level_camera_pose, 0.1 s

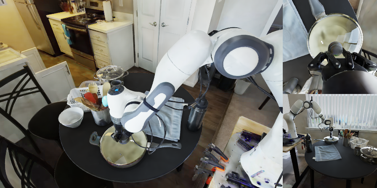R -111 715 470, 0 100 0, -57 0 -82, 54. Camera 830, -1 65 76, 100 1 0
R472679368500600500443500418054

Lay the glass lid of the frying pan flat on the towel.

R477667372500600500440500420014
